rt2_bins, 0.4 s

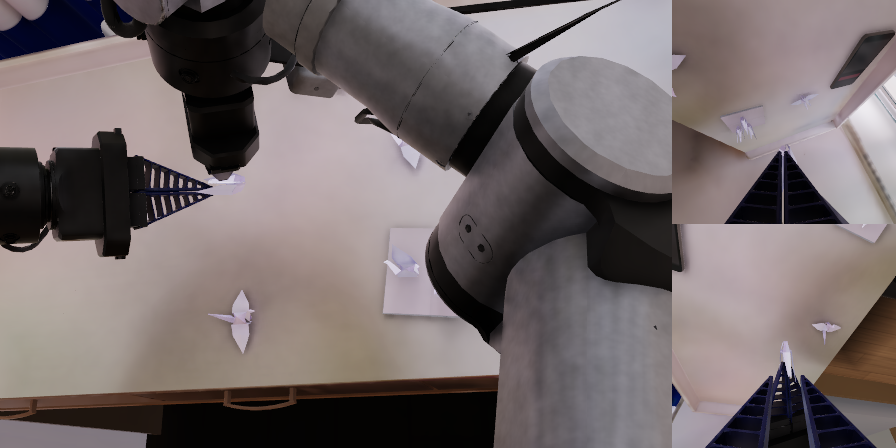R 423 65 201, -5 35 -94, -97 -23 -4, 29. L 416 111 153, 21 -66 -72, 95 -3 31, 4. Camera 139 -222 726, 35 29 -89, -1 -95 -31

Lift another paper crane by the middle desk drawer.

0 161 103 113 141 122 113 181 128 128 128 128 128 128 248
